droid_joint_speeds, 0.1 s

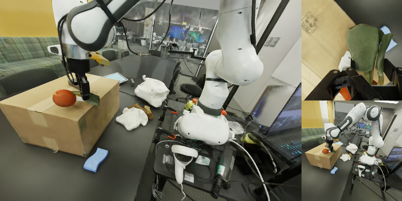R joints 22 21 -2 -114 0 136 -36, 574 219 322, 1 1 -100, -83 56 0, 52. Camera 193 564 614, 17 -83 -53, -95 -29 15

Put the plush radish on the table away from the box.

[0.00, -0.01, 0.00, -0.01, 0.00, 0.01, 0.00, 0.86]
